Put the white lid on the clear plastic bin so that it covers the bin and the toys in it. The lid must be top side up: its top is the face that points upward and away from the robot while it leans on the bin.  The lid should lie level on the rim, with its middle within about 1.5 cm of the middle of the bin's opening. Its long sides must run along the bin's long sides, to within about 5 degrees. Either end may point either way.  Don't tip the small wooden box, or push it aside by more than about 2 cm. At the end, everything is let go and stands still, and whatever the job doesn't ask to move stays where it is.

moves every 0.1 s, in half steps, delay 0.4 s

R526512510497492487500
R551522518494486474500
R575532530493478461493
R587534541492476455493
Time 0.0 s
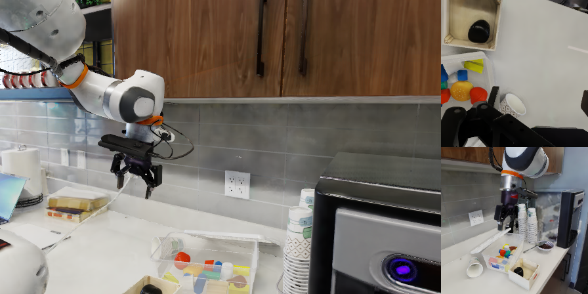C506 R437558435483598511405480525089e420461315

R589536548490476455491
R591534550490476455500
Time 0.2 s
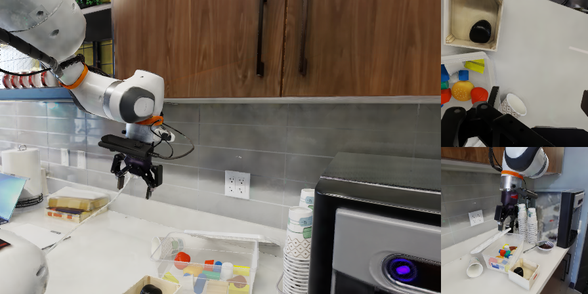C506 R438559435485598510404483524089e421461315

R591534550490478455493
R590532552492478455500
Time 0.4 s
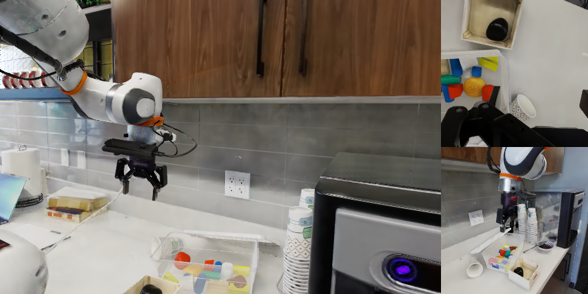C506 R444561436494600507402493518084e421461318

R590532552492478455493
R590530552492476455500
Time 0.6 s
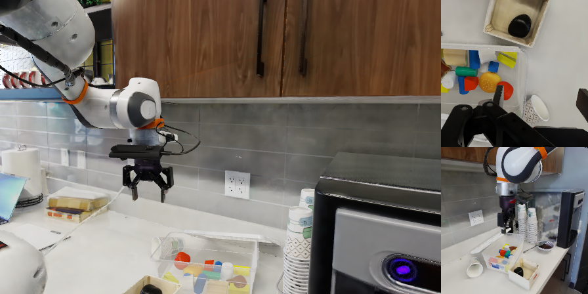C506 R450564438506600505401505511079e422462322

R590530552492476455494
R589532552494476455500
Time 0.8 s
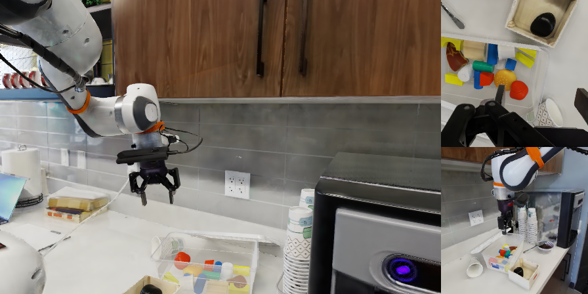C506 R457567440517598502402517505075e424462327

R589532552494476455493
R589532552494476455500
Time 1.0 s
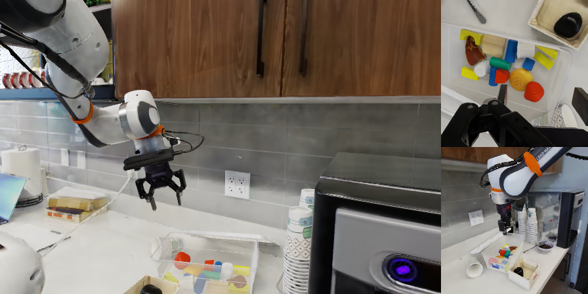C506 R463569442529596501404529498072e425463331

R589532552494476455494
R589532552494478455500
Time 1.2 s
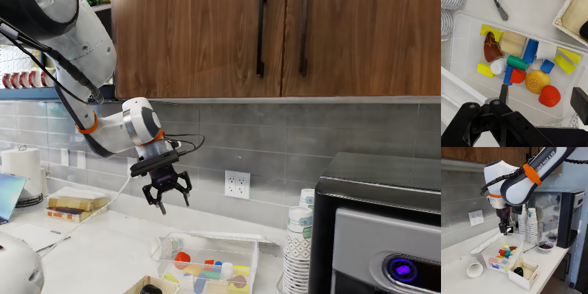C506 R470572445540592501409540491069e427464335

R590532552494476457492
R590532552494476457500
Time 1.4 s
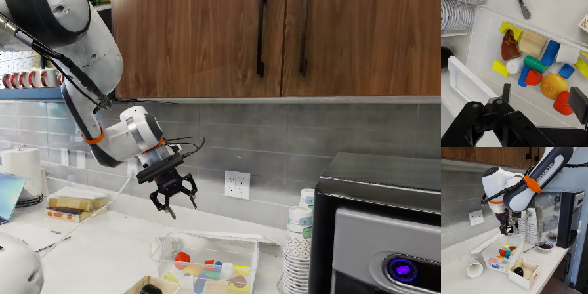C506 R476574447550586502415550484065e429465340

R590532552494476455494
R587532551494476455500
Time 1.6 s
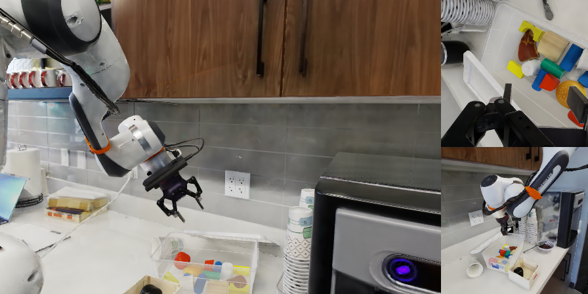C506 R484578450562578504425561475060e431467345

R581536550494478454494
R575536546493478453500
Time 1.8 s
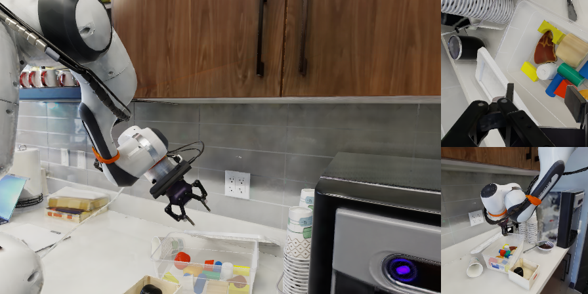C506 R489579452568573505431567471057e433468348

R553524537496486464500
R545524535498486467500
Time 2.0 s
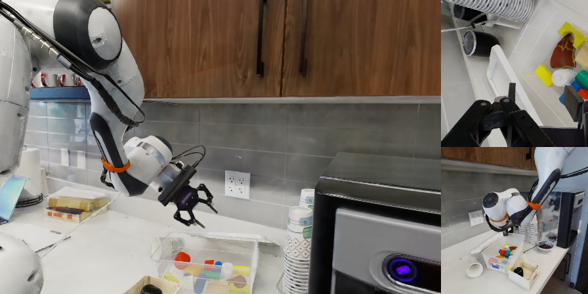C506 R496582455575565509441573465054e435470352

R542518532497486469500
R540516530497486469500
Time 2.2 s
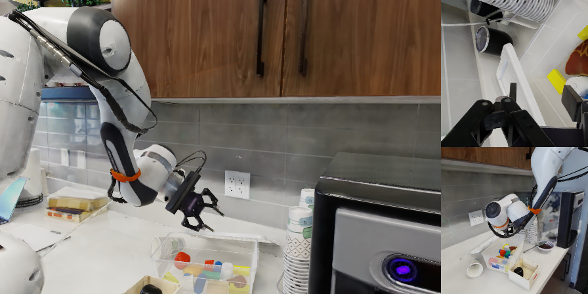C506 R502585457581557513452578459051e437473357

R531512524500490475500
R526512522501492478500
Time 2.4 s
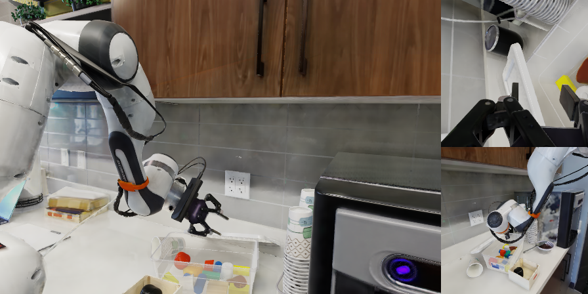C506 R506589459585550516461581456049e438476361

R520510521501492480500
R518508521501494480500
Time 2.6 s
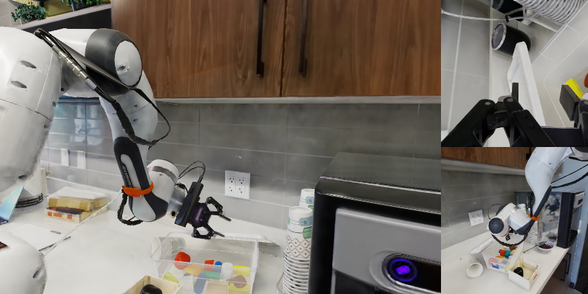C506 R508591460588544518468582453049e439478364

R516508518500494482500
R516508518502494482500
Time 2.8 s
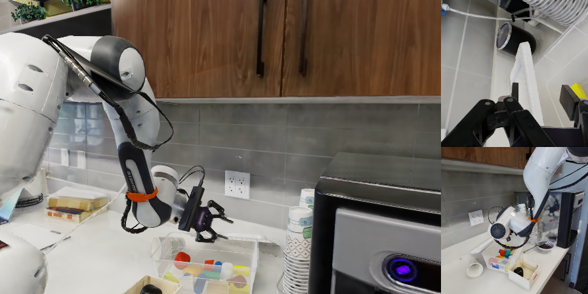C506 R511593461590539521475583451049e440480367

R514508518502494484500
R517508516502494484500
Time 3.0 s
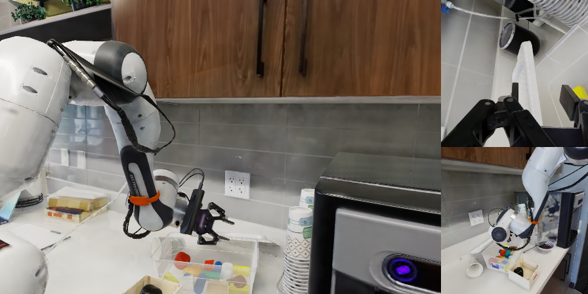C506 R511594461590537522478584450049e440481368

R513504515503494486500
R511498515503496488500
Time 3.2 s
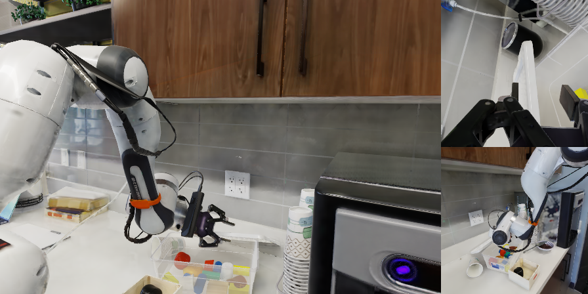C506 R512595462591534523481584449049e440483370

R507494514504498493500
R505490514504498493500
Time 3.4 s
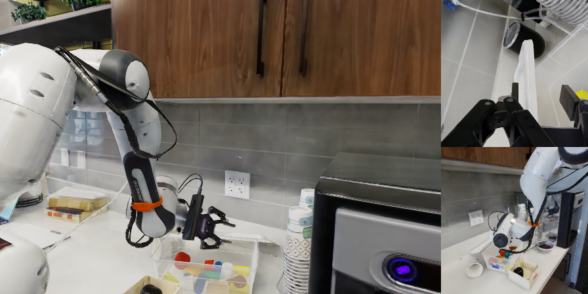C506 R513596462592531524485584448049e440484371

R506490512503498495500
R506490512503498495500
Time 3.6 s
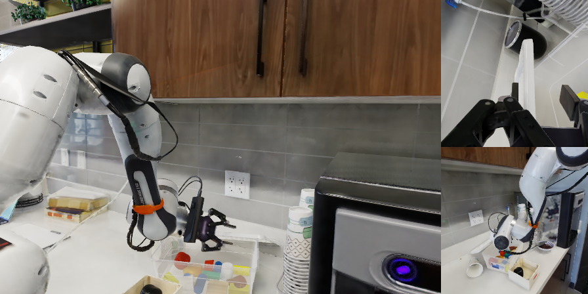C506 R514597462592530525487584448049e440485372

R504494509
R503496507
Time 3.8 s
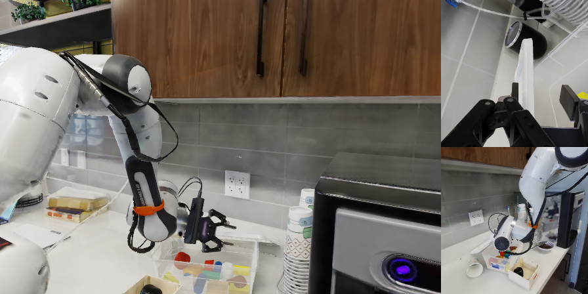C506 R514598462592529525488584448049e440485372

hold
hold
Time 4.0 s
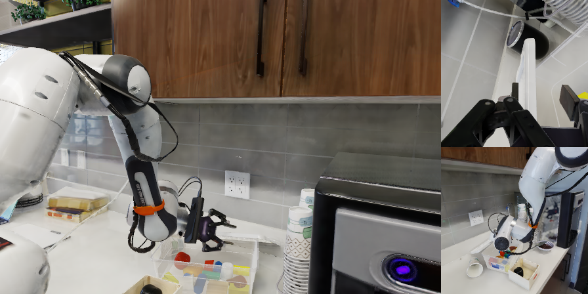C506 R514597463592528526489585448049e440485373

hold
hold
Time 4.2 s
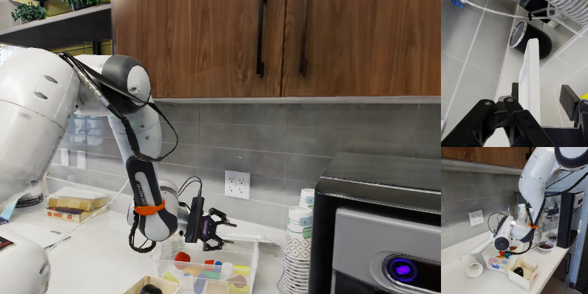C506 R514596464593527526490585449049e440486373

hold
R526508504
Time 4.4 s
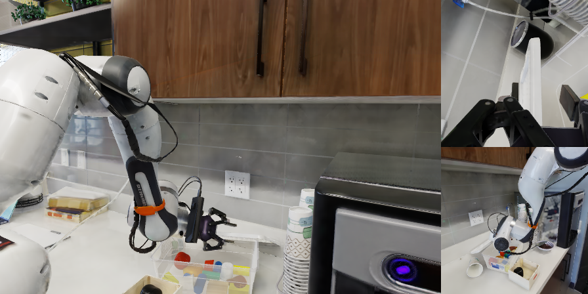C506 R514596464593526526490585449049e440486373

R545512509
R551516512
R552522514501500502495
R548526515501500504495
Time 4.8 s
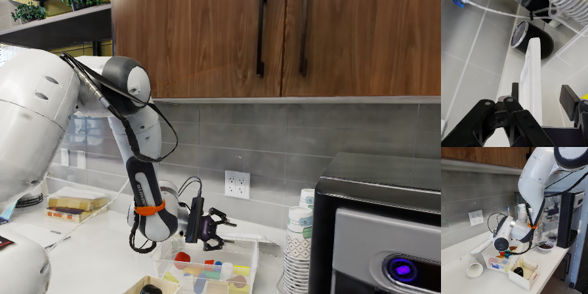C506 R515596464593526526490585449049e440486373

R541526516501500506500
R536524515500498508500
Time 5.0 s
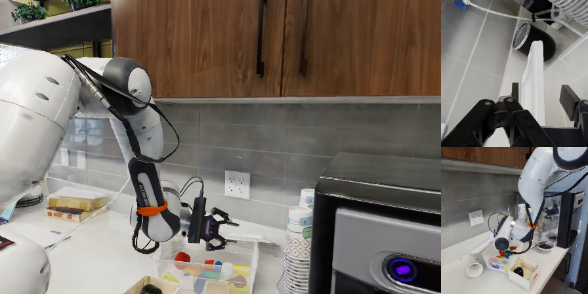C506 R518596464593525526492586449049e440487374

R530520513500498508500
R524518512498498508500
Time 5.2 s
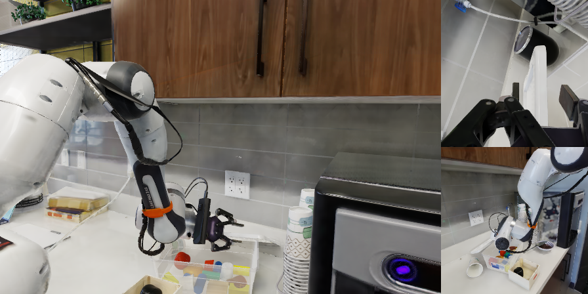C506 R521597465594523526493586449046e442488375

R522518509498498508500
R521518509498498508500
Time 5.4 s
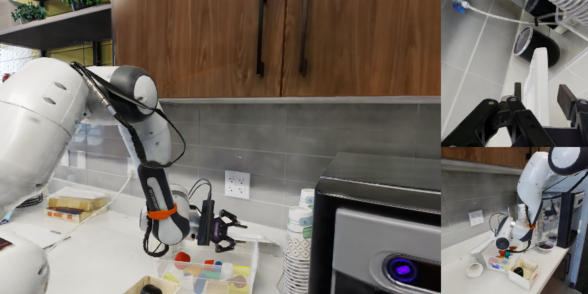C506 R525598466594523526493586450044e443490376

R519518508498498508500
R515516508498498508500
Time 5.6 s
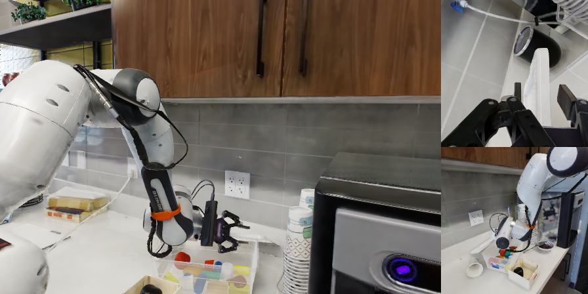C506 R527598466594523526493586450044e444491377

R511514507498498508500
R507512504498498508495
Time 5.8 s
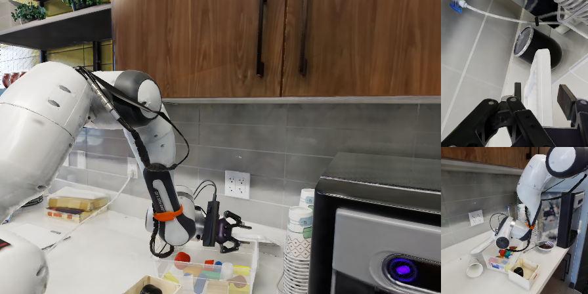C506 R528599467594523526492586450044e444492377

R505512503498498508495
R505512503498498508491
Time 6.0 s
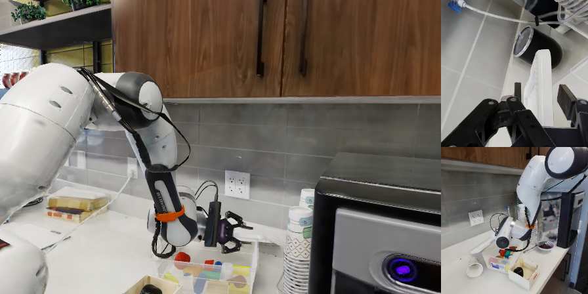C506 R529599467594523526492586450044e445493378

R505512503498498508495
R506508501499498506463
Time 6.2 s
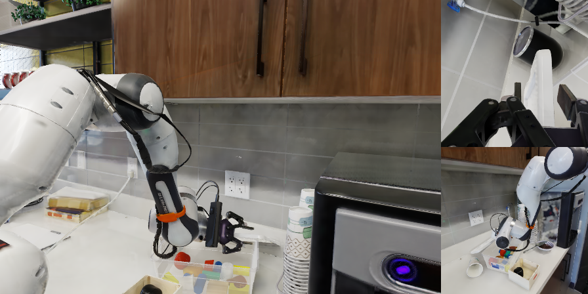C506 R530600468594523525492586450043e445493378

R504504501497498503467
R500502500498498501470
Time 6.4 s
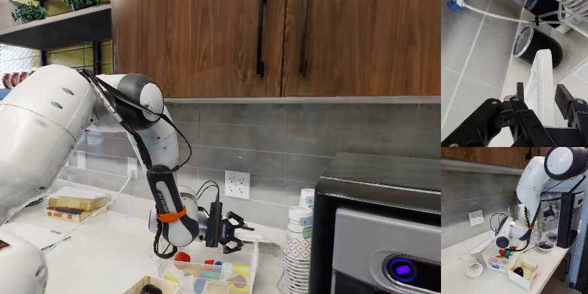C506 R530600468594523526492586450038e445493378

R496500501498500500479
R494502499498500500486
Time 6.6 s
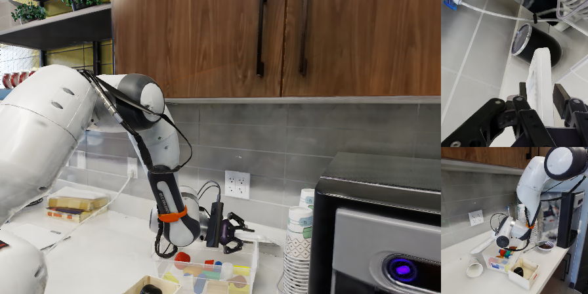C506 R530601468593525526491586450032e446493378

R495504497498500500486
R495502497498500500486
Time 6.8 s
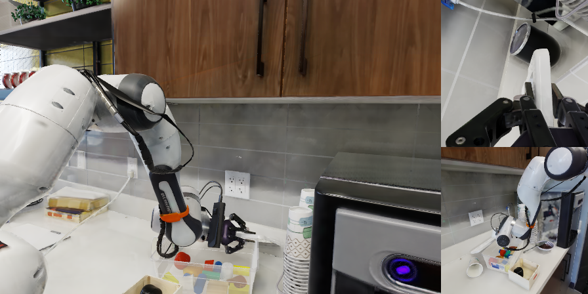C506 R531601468593526526490586450017e447493378

R495502497
R495502497
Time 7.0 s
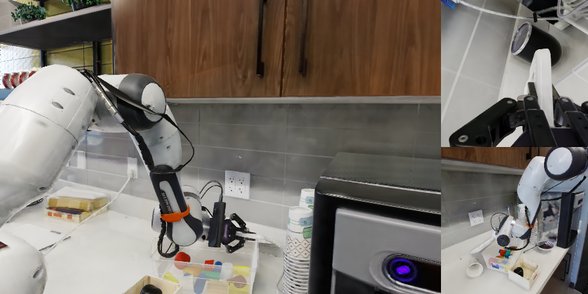C506 R531601468593526527490586450014e447493378

R495502497
R495502497
R495502497
R495502497
R497502495
R501502494
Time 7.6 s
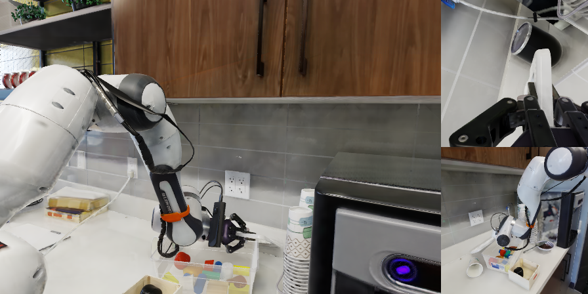C506 R531601468593526527490586450014e447493378

R501502494
R501502494
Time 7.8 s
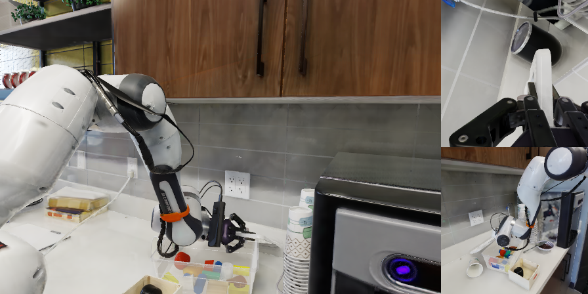C506 R531601469593526527491586450014e447493378

R501502494
R501502494
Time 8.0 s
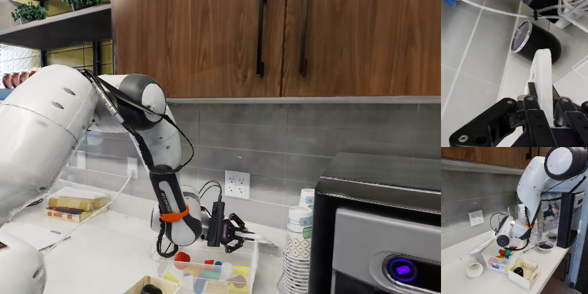C506 R530601469593526527491586449014e447493378

R501502494
R501502494
R501502494
R501502494
R500476492504496501490
R498452489510490502490
R491424475518480502490
R487396466526470502490
R477392447530464503490
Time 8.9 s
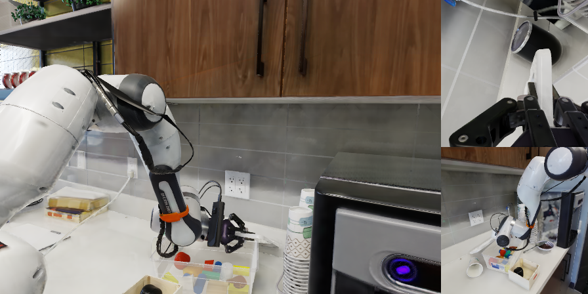C506 R530601469593526527491586449014e447493377

R469398431532462503490
R467416431530468505490
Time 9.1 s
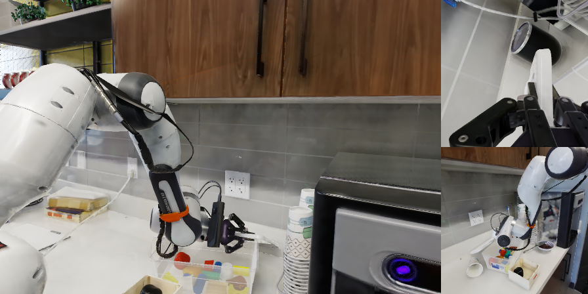C506 R530600467592525529492586450014e446491376

R460436425527470506490
R460446427526474504490
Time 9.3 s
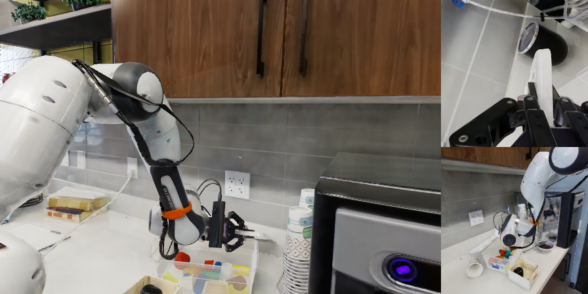C506 R530596465590523536496588454014e446488373

R462452434526476502490
R473452448523480499490
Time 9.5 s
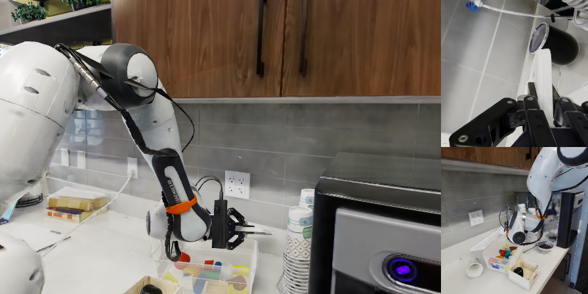C506 R528591461587520545500591459014e445482367

R479458460521484499490
R485460470517486498490
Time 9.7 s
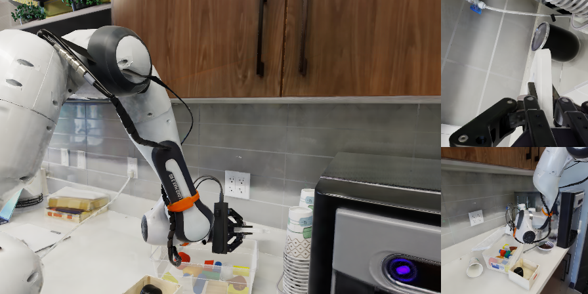C506 R526589455583520552501593463014e444478361

R487462476516488500490
R490464483515490499490
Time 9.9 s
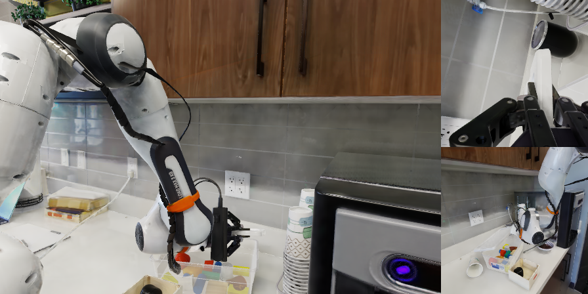C506 R523589449580518557502594467014e443475358

R494462488515492499490
R496462491513492499490
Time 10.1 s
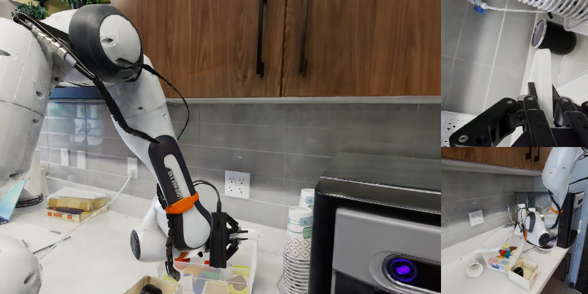C506 R521588445578517560502595470014e443474355

R497462493513492497490
R499464494513492497490
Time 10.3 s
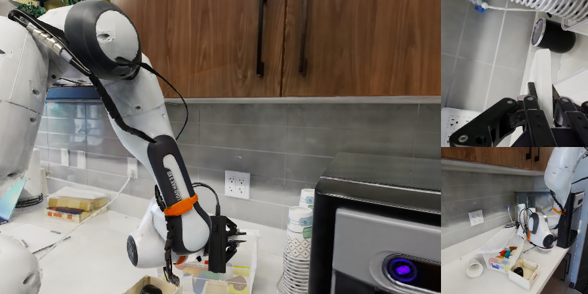C506 R519589442577516562503596472014e443473354

R501464494513492499490
R504464501513494499490
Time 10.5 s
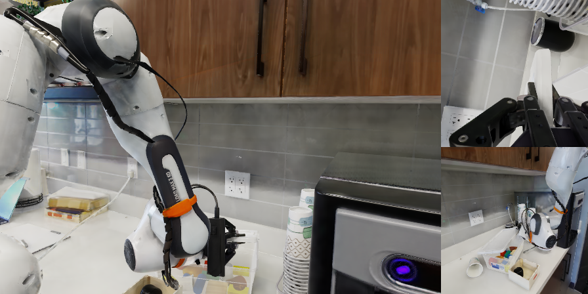C506 R518589441576516563503596473014e442472353

R505462505511496498490
R506460510511496498490
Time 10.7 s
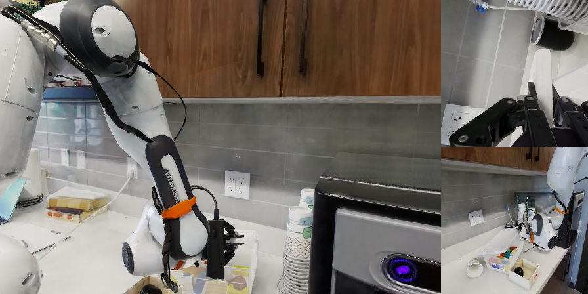C506 R518589439575515564503596474014e442472353

R507460512509496498490
R507460514509496498490
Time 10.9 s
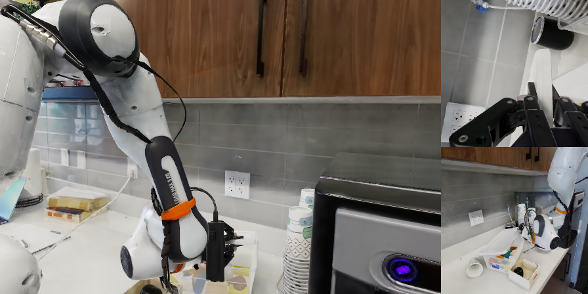C506 R517589438574515565504597474014e442472352

R507462514509496498490
R507466512509496498490
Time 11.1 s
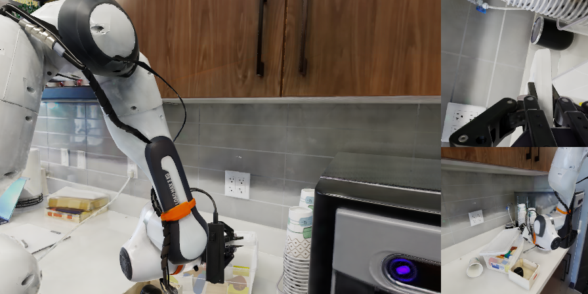C506 R517589437574514565503597475014e442472352

R506478508506498499490
R503490503
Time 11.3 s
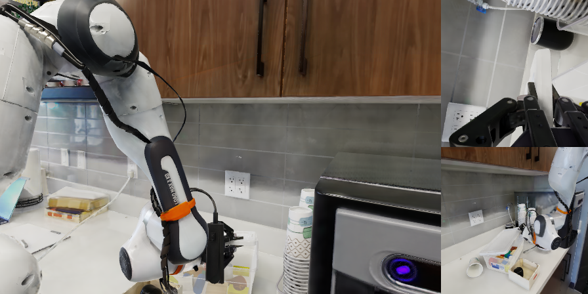C506 R517589437574514566504597475014e442472352

hold
R500504500
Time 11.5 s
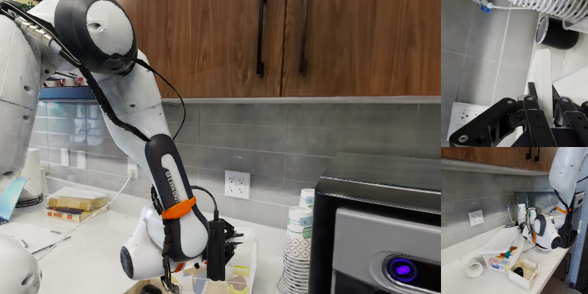C506 R517587438574512566504597477014e442471351

R500506500
R500506500
